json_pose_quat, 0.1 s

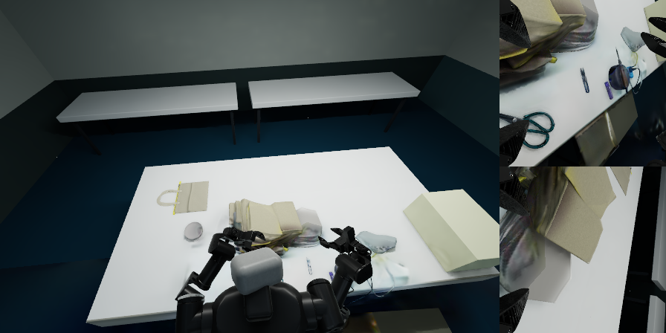R 383 -434 234, 76 34 -56, 40 -91 -1, 92. L 330 -76 201, -18 -73 -66, -93 34 -12, 92. Camera -70 12 1349, 68 -4 -73, -9 -100 -3
{"right": {"position": [0.383, -0.434, 0.234], "rotation": [0.101, -0.865, -0.181, -0.458], "gripper": 0.092}, "left": {"position": [0.330, -0.076, 0.201], "rotation": [0.303, 0.501, -0.761, 0.280], "gripper": 0.092}}

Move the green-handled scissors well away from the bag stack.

{"left": {"position": [0.302, -0.089, 0.172], "rotation": [0.265, 0.449, -0.826, 0.213]}}
